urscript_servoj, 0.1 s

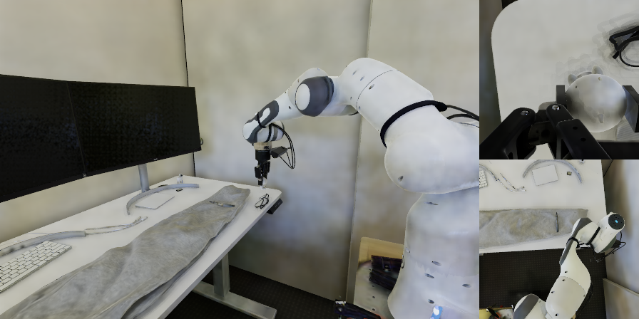R joints -42 55 2 -65 -1 123 -40, 581 -510 71, 2 -1 -100, 0 100 -1, 50. Camera 132 516 447, 48 -85 -23, -87 -48 -3
servoj([-0.7381, 0.9633, 0.0270, -1.1392, -0.0130, 2.1399, -0.6936])
rq_move(111)

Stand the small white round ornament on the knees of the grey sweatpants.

servoj([-0.7341, 0.9395, 0.0221, -1.1640, -0.0185, 2.1174, -0.6805])
rq_move(229)
